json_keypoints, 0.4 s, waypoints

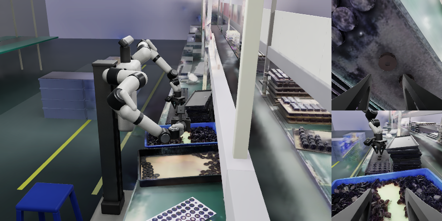R 323 -174 194, 2 100 0, 100 -2 0, 41. L 271 369 65, 0 0 -100, -75 66 0, 40. Camera 373 -1759 824, -8 94 -34, 100 9 0
{"right": {"points": [321.1, -293.9, 194.2, 292.3, -173.5, 193.9, 353.7, -174.4, 193.9]}, "left": {"points": [270.8, 369.6, 184.5, 248.6, 388.8, 64.4, 293.6, 349.4, 64.7]}}

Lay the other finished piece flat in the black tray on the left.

{"right": {"points": [321.1, -293.8, 194.4, 291.8, -173.4, 194.1, 354.1, -174.3, 194.0]}, "left": {"points": [271.8, 370.5, 200.1, 248.6, 389.7, 80.2, 293.8, 350.2, 80.1]}}
